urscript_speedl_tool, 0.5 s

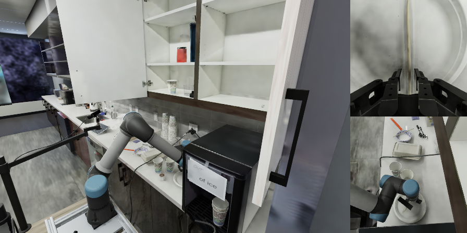R 85 855 1174, -1 99 11, -100 0 -9, 22. Camera 890, 0 29 96, 100 0 0

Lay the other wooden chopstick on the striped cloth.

speedl(in_tool([0.001, -0.001, 0.001, 0.00, 0.00, -0.01]), a=5)
rq_move(255)
